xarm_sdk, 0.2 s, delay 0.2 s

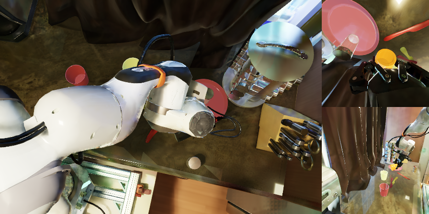R 384 -312 78, 38 24 -89, -56 83 -1, 64. Camera 146 -314 1024, 20 4 -98, 22 -98 0
arm.set_servo_cartesian([383.8, -312.2, 77.6, -179.2, 26.9, -145.8])
arm.set_gripper_position(621)

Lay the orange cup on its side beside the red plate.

arm.set_servo_cartesian([412.3, -283.7, 55.0, -180.1, 38.1, -147.8])
arm.set_gripper_position(230)
